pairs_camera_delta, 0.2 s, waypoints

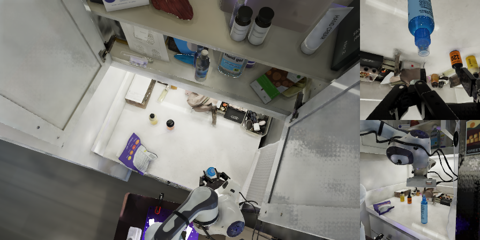R 140 243 1170, -15 -38 91, -98 17 -8, 49. Camera 1433, 0 -30 -95

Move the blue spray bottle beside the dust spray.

position x=+22 y=+24 z=-5 rotation rx=-0.4 ry=+1.7 rz=+0.6 grip=+1
